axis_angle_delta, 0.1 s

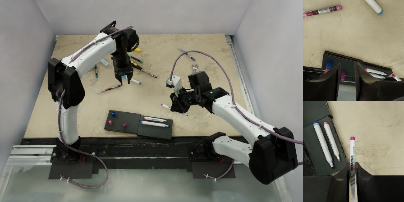R 189 -139 94, 25 67 -70, 85 -49 -16, 9. L 312 83 134, 9 4 -100, 20 -98 -2, 26. Camera -186 -36 830, 49 -1 -87, -1 -100 0

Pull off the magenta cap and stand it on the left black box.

right position: -1.0 1.7 0.2; rotation: -0.04 -0.49 0.87 4.1; gripper: 0.0
left position: 2.9 -1.0 -2.0; rotation: 0.03 -0.24 0.97 16.6; gripper: 2.7
